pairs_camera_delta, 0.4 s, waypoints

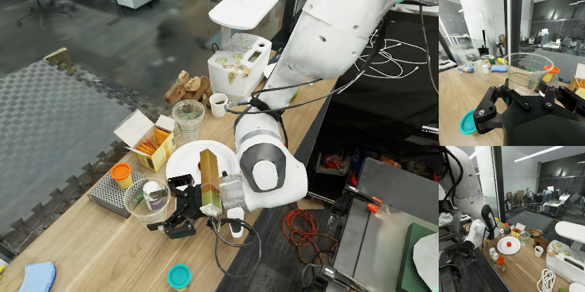R -154 147 669, -97 22 13, -8 -74 66, 72. Camera 723, 0 -66 -75

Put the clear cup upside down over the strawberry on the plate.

position x=+13 y=-78 z=-77 rotation rx=+15.0 ry=-3.8 rz=-2.1 grip=-1
